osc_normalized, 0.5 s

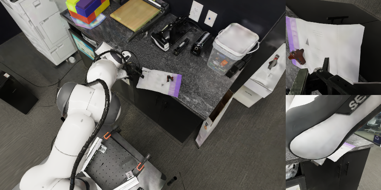R 669 255 29, 33 -54 -78, -40 66 -63, 88. Camera 215 -209 1060, 33 31 -89, 68 -73 0

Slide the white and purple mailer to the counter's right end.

[0.023, -0.040, -0.058, 0.000, 0.000, 0.000, -1.00]
